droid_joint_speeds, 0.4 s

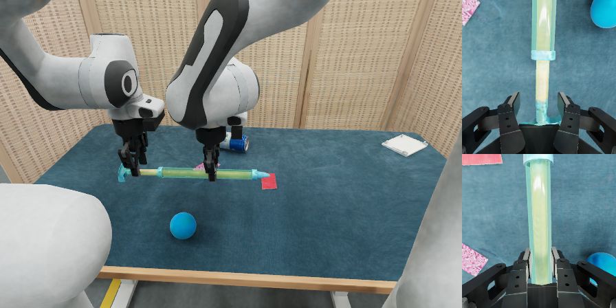R joints 40 9 -3 -135 0 144 84, 405 62 114, 0 -1 -100, -100 2 0, 23. L joints -1 -5 3 -153 1 146 47, 415 266 124, -1 0 -100, -100 1 1, 50. Camera -156 -5 542, 84 3 -55, 3 -100 0

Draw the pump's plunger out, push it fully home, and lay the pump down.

[0.00, 0.00, 0.00, 0.00, 0.00, 0.00, 0.00, 1.00, 0.00, 0.01, 0.00, 0.00, 0.00, 0.01, 0.00, 0.41]
